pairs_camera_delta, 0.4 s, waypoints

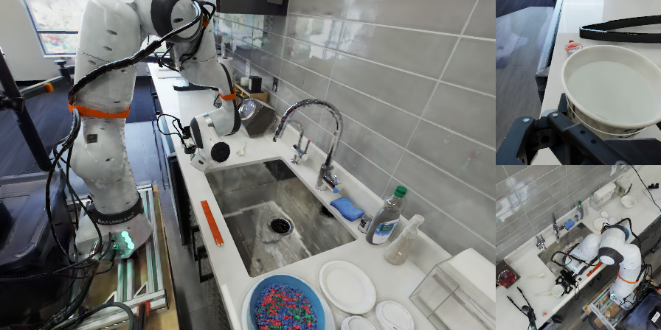R -227 -81 1115, -41 -11 91, 91 -18 38, 79. Camera 657, 5 -83 -56

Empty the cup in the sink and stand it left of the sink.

position x=+4 y=+4 z=+7 rotation rx=-0.1 ry=+0.4 rz=-1.3 grip=-1
